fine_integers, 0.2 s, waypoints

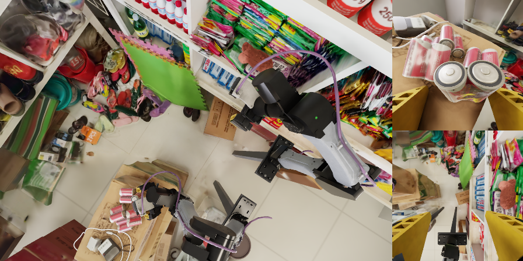R 276 -198 314, 47 2 -88, 3 -100 -1, 93. L 389 329 15, 52 67 -54, 79 -62 -1, 93. Camera 320 -3 962, 5 -7 -100, -83 -55 0
27592,-19832,31355,-30353,-408,-7535,9300,38889,32860,1481,-21886,-10622,-11975,9300

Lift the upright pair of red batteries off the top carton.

27590,-19830,31359,-30351,-408,-7537,9300,39973,32475,1513,-22321,-10667,-12297,9300
